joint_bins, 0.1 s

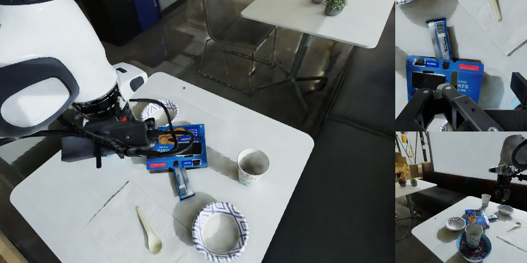R joints -1 -1 -7 -150 -4 152 -46, 440 -66 211, 4 -3 -100, -65 76 -5, 68. Camera 314 -356 638, 47 37 -80, 54 -84 -6

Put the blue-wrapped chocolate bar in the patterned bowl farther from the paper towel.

125 137 128 132 133 132 115 196
